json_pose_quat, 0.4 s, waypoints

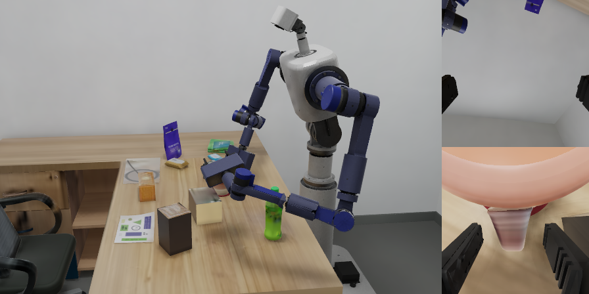R 299 -137 51, 35 21 -91, 49 -87 -1, 42. L 400 142 273, 16 -98 10, 94 12 -31, 81. Camera 562 1773 913, -10 -93 -34, -99 11 0
{"right": {"position": [0.299, -0.137, 0.051], "rotation": [0.057, -0.947, -0.247, -0.198], "gripper": 0.042}, "left": {"position": [0.400, 0.142, 0.273], "rotation": [0.483, 0.346, 0.573, -0.564], "gripper": 0.081}}

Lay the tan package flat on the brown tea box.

{"right": {"position": [0.290, -0.152, 0.093], "rotation": [0.057, -0.947, -0.246, -0.199]}, "left": {"gripper": 0.082}}
